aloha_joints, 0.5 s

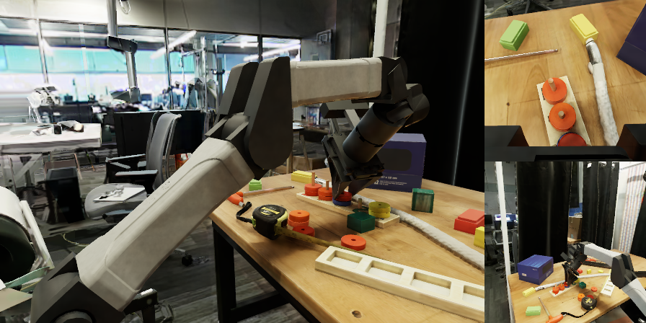R joints -2 145 149 -79 -44 -70, 520 73 36, 20 69 -69, 96 -28 -1, 33. Camera 14 -326 234, 54 82 -20, 83 -55 -2
[-0.031, 2.537, 2.597, -1.384, -0.775, -1.213, 0.44]

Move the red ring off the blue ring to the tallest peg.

[-0.030, 2.418, 2.561, -1.376, -0.761, -1.204, 0.25]
